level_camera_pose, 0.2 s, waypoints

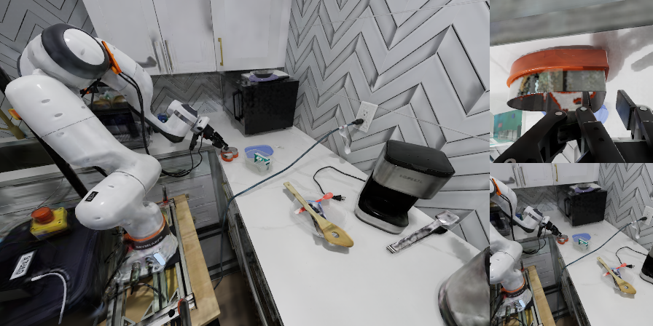R -116 473 838, 69 72 7, -12 1 99, 32. Camera 515, -1 57 82, 100 2 0
R471618460569572507488501599032

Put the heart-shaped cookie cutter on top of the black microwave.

R471619459569572509487500599033
